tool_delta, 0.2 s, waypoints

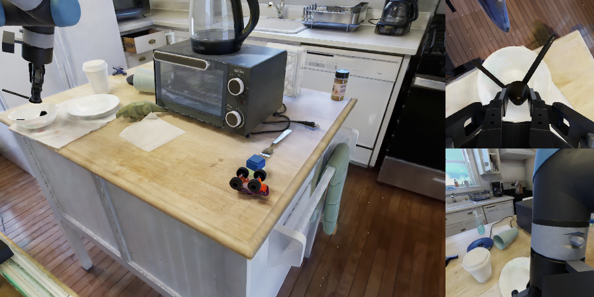R -579 314 809, -38 92 -4, -47 -16 87, 27. Camera 419, -1 55 84, 100 2 0

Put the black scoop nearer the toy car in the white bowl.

R520510510501503483473
